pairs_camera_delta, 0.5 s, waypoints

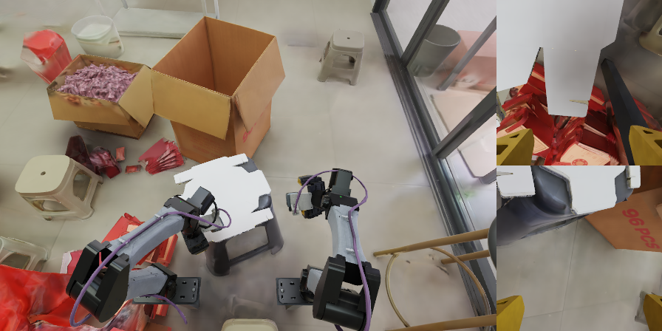R 185 100 901, -40 -6 92, -12 -99 -11, 80. L -179 247 893, -2 52 85, 46 76 -45, 64. Camera 1435, -1 -54 -84

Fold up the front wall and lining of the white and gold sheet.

R: position x=-6 y=+4 z=+2 rotation rx=+0.0 ry=-2.4 rz=-0.5 grip=-1 | L: position x=+6 y=+6 z=+8 rotation rx=-1.2 ry=+2.4 rz=+0.5 grip=-1
